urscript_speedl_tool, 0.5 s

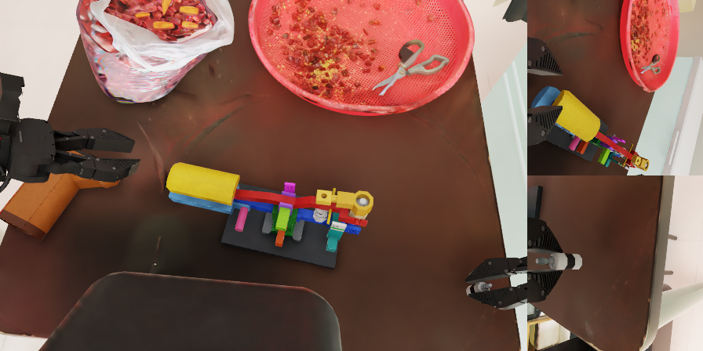R 358 739 164, -62 79 -1, 2 1 -100, 19. L -224 637 359, 80 54 25, 37 -14 -92, 38. Camera 819, 0 89 45, 100 0 0

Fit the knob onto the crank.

speedl(in_tool([-0.101, 0.006, 0.053, -0.02, -0.48, 0.07]), a=5) # right
rq_move(238) # right
speedl(in_tool([0.020, 0.100, 0.049, -0.29, 0.32, -0.18]), a=5) # left
rq_move(164) # left
